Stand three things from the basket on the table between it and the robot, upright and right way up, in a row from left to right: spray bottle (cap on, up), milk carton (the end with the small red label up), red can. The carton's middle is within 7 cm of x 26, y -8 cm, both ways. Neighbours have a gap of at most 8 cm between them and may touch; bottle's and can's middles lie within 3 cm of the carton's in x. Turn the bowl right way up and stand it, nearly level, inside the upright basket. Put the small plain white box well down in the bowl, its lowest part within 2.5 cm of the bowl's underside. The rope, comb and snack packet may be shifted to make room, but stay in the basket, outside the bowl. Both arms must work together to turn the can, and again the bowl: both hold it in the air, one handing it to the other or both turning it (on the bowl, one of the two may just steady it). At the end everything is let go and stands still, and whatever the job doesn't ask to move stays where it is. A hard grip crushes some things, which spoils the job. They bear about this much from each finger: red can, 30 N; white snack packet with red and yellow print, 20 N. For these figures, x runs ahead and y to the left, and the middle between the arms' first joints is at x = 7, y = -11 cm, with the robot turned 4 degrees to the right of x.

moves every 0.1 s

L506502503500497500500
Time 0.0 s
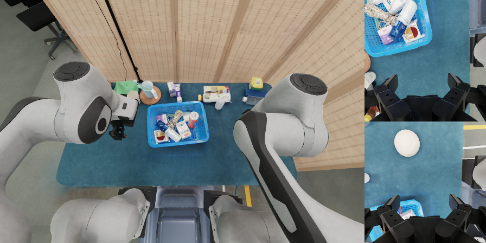C567 R566641298501600498494498400085e559556181 L444641307499600500489499401085e434556190

L512505505500493500500
L529512512500484500500
L544519518500476500500
L556525524499470500500
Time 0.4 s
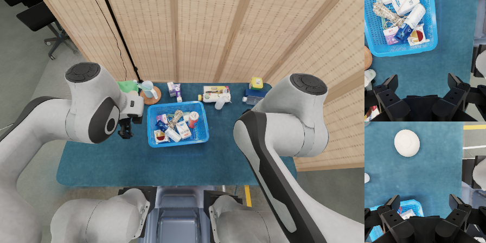C567 R566641298501600498494498400085e559556181 L452642309499600502504502400085e436555192

L562529528498466500500
L564530531498464499500
L565530533498463499500
L564530534497463499500
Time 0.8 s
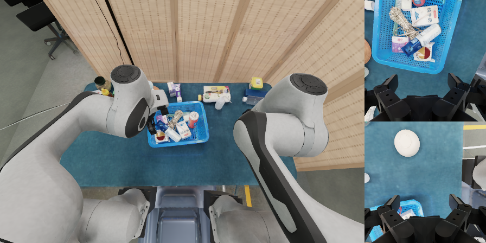C567 R566641298501600498494498400085e559556181 L470650316498600502537503407085e440551204

L564530534497462498500
L564530535497462498500
L565530535498462498500
L566530535498462498500
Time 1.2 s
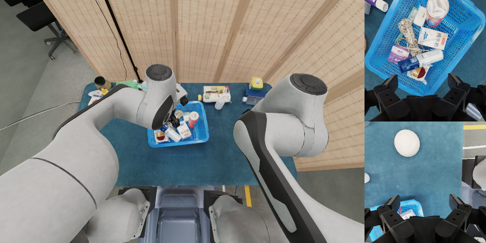C567 R566641298501600498494498400085e559556181 L489657323499600502568502427085e445549221

L565531535498462499500
L565531536498462499500
L565532537498463498500
L561530535498466498500
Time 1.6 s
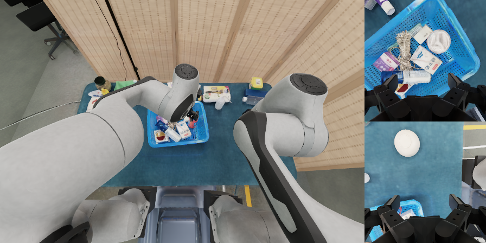C567 R566641298501600498494498400085e559556181 L506664331499600502590502456085e448550239

L557529533497468498500
L545524526497476498500
L536519520498482499500
L523513513498489499500
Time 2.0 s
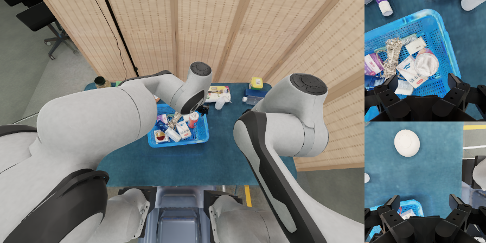C567 R566641298501600498494498400085e559556181 L518670337500600500598500478085e450554254

L513508509499493500500
L507505506499496501500
L503504505
L503504503
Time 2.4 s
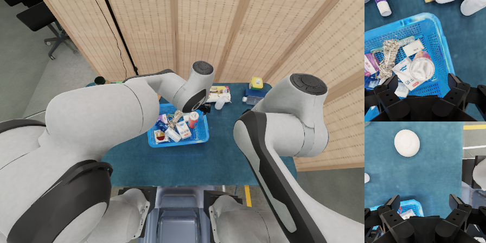C567 R566641298501600498494498400085e559556181 L520670339501600500598499482085e450555257

L502504502
L502504501
L501503501
hold
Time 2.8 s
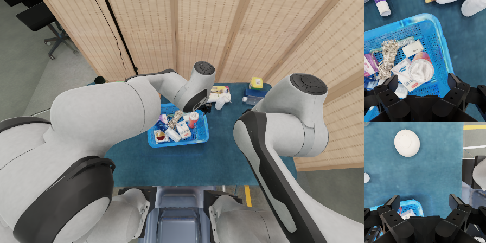C567 R566641298501600498494498400085e559556181 L521672339500600500599500483085e450556258

hold
hold
hold
hold
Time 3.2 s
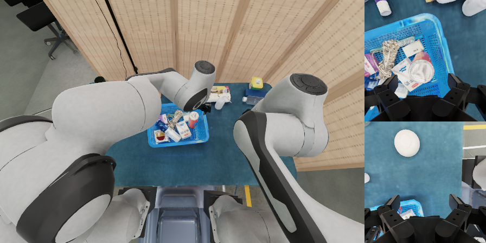C567 R566641298501600498494498400085e559556181 L521672340500600499599500483085e450556259

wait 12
L499505498
L499510498
L498524497
L499537498
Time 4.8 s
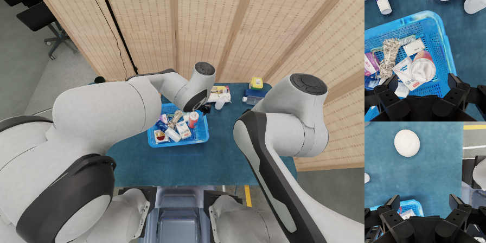C567 R566641298501600498494498400085e559556181 L520673338498600499598502483085e451556259

L501543499
L503546501
L505540502501500497500
L506533503501500497500
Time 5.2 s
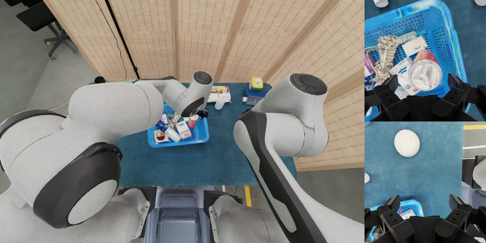C567 R566641298501600498494498400085e559556181 L518684337497600498598502482085e451558263

L506523504502500497500
L506516504502499497500
L506511504502499497500
L506508504502499497500
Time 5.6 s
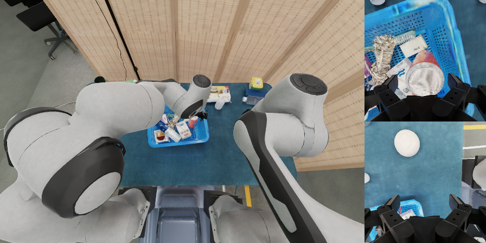C567 R566641298501600498494498400085e559556181 L518687337498600498598502482085e452560266

L506507504502499497468
L506507504501499497468
L505507503501499497471
L504507503501500498480
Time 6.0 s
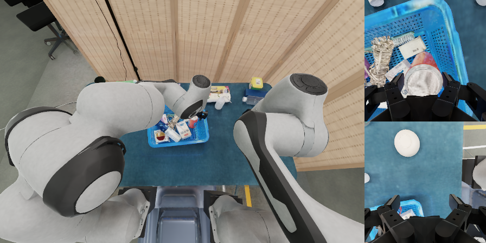C567 R566641298501600498494498400085e559556181 L519688338499600499598501483060e452560266

L503506502501500499489
L502504501
L502503501
L501503501
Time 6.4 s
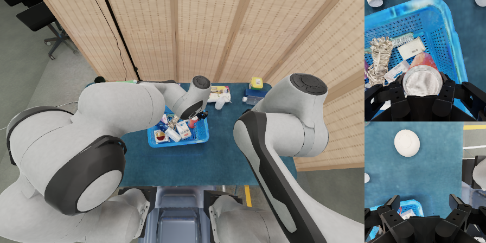C567 R566641298501600498494498400085e559556181 L520688338499600500598501483053e452560266

L501503501
L501503501
L501503501
L501503501
L501503501
L501495501
L501487501
L501464501
L501442501
L500426499
L498419497
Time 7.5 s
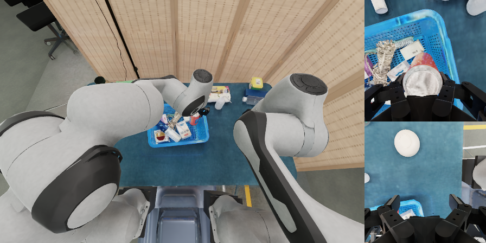C567 R566641298501600498494498400085e559556181 L521677340501600502599500484053e451557261

L496432495
L495448493497502501500
L495470492496502500500
L496485492495502500500
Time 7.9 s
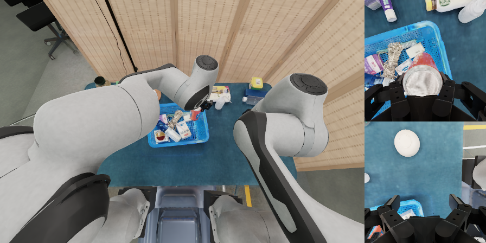C567 R566641298501600498494498400085e559556181 L521663340500600504599501485053e450554253

L497492493495503500500
L497494493495503500500
L497494494496502500500
L497494494496502500500
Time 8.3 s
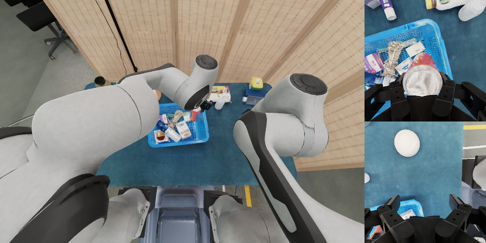C567 R566641298501600498494498400085e559556181 L520663339500600502599500484053e450553252

L498493496497502500500
L499493497
L500495498
L500497499
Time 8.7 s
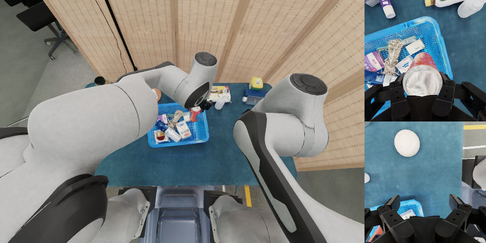C567 R566641298501600498494498400085e559556181 L520662339500600500598500482053e450553252

hold
hold
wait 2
L497500498500500496500
L495499496500500493500
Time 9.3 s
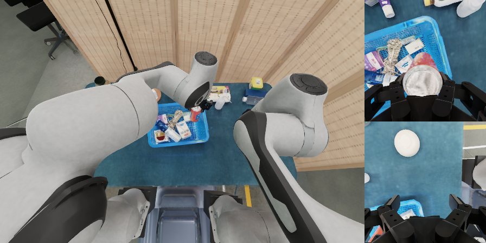C567 R566641298501600498494498400085e559556181 L520661338502600499598498482053e450553251

R496501502500500504500 L488497492500500483500
R492501504500500507500 L482496490502499476500
R481503509500500517500 L475495487504499470500
R472505514500500525500 L467495486505498468500
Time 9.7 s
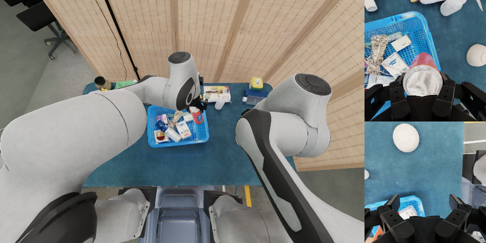C567 R563641298492600498493498400085e561556182 L519659335528596494594471483053e448551244

R465507519499499532500 L464494484506498467500
R462508523499499535500 L464494484507497467500
R461509525499499536500 L464494484506497468500
R461509526499499537500 L466494482505497468500
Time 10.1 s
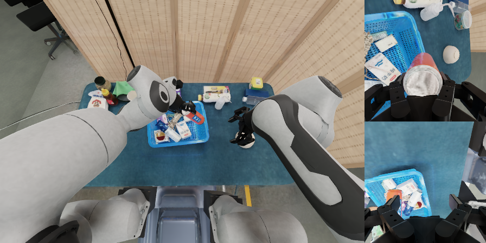C567 R552642303458591498493495400085e567553188 L511656331561579497577439483053e445549234

R461509526499499536500 L468493480503498467500
R462509527499499536500 L469493480502498466500
R462509527499499536500 L469493480501498466500
R462509525499499536500 L469494480501498466500
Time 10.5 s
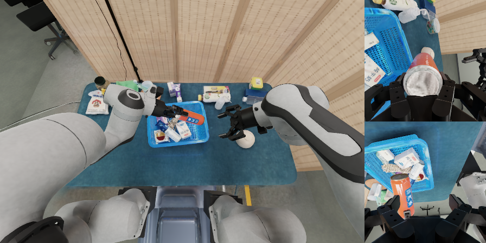C567 R540643309428569500494494400085e572550201 L504652326586551499550415482053e441548232

R462509524498498536500 L469495481500498465500
R463508524499498536500 L470498482500499465500
R466508524499498533500 L473502484499499468500
R470509523500498530500 L476505487498499470500
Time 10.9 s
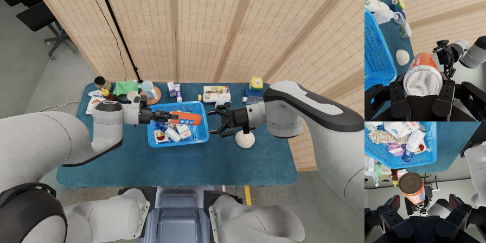C567 R529644314408538499497491400085e571549219 L496647320598518499517403480053e437549238

R478509520500498523500 L482508491497499478500
R484509516500498517500 L487510493497499484500
R491507512500498510500 L493511496497499491500
R496503508501499505500 L496510498497500496500
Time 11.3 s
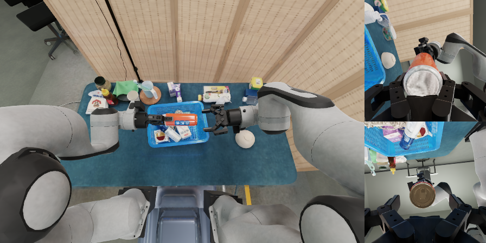C567 R524647317403523498499490401085e568550233 L492647318600500500500402481053e434551247

R498500506501499503500 L498509499
R499497504 L498508499
R499497502 L498509500
R498498502 L498509500
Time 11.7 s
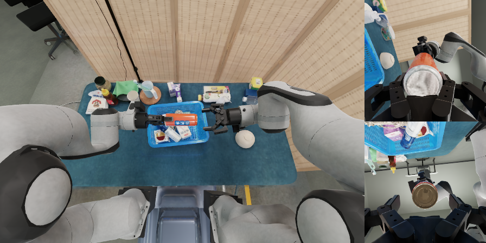C567 R524646318402522498500491400085e567550234 L492647318600499500499402481053e434551248

R498500501 L498509500
R499502501 L498508499
R499502501 L499506499
R500502501 L500503499
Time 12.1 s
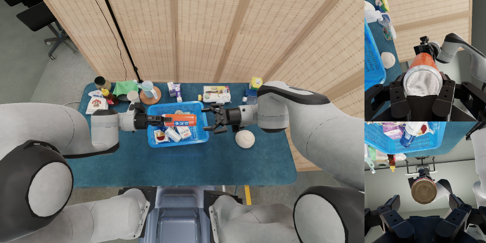C567 R524646318402521498500491400085e567550236 L491649318600499501499401483053e433551249

hold
hold
hold
hold
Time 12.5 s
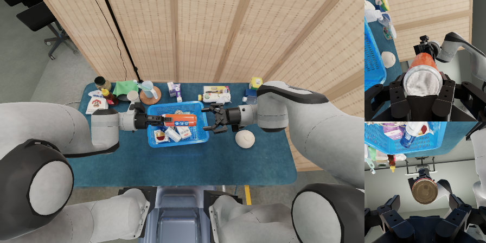C567 R524647319402521498500491400085e567550236 L492649318600499500499402483053e433551250

hold
hold
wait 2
R495500499
R489501499
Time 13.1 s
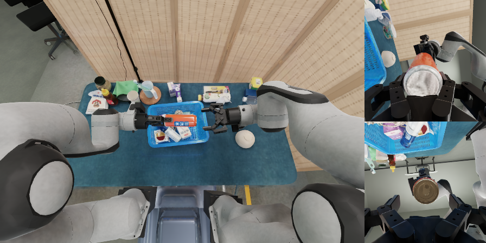C567 R524647319402521498500491400085e567550236 L492649318600500499500401483053e433551250

R477503498
R467506497500501499500
R464509496
R466511496500502497500
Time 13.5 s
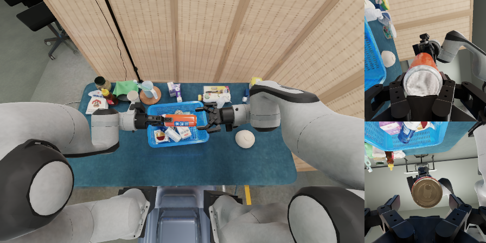C567 R516647319402519497501491400085e565550237 L492649318600500499500401483053e433551250

R474510496500502497500
R482508496500502497500
R489507497500502497500
R494506497500502497500
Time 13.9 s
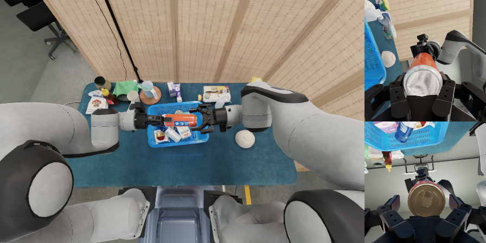C567 R510648319402520496502491400085e564550237 L492649318600500500500401483053e433551249

R496505498500503498500
R498505498500503498500
R498505497500502498468
R498505497501502497468
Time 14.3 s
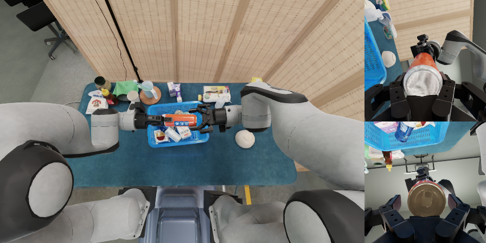C567 R509648319402520497501490400077e564550237 L492649318600500500500401483053e433551249

R498505497501502497471
R498503497501502498481
R499500497501501499491
R500498498
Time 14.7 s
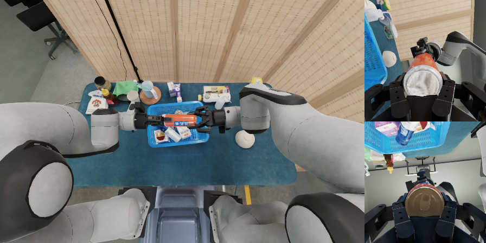C567 R509650318402521499499490400053e564550236 L491649318600501500501401483053e433551249

R500498499
hold
hold
hold
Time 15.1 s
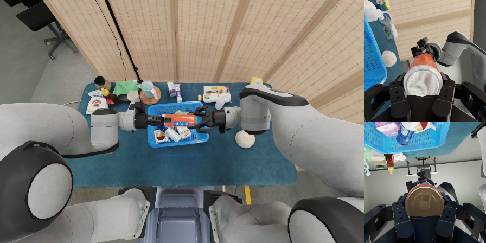C567 R509649318402522499499491400053e564550235 L491649318600501500501401483053e433551249

hold
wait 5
L501500500500500499517
L501500500500500499517
L501500500500500499514
